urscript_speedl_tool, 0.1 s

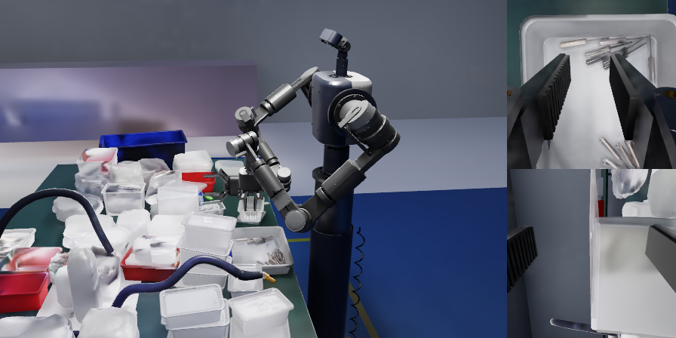R -207 755 1868, -100 0 5, 0 100 0, 74. L -13 780 1706, -3 93 37, 100 0 7, 29. Camera 962, 0 34 94, 100 0 0

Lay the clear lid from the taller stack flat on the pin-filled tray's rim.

speedl(in_tool([0.000, 0.000, 0.000, 0.00, 0.00, 0.00]), a=5) # right
rq_move(10) # right
speedl(in_tool([0.000, 0.000, 0.000, 0.00, 0.00, 0.00]), a=5) # left
rq_move(149) # left
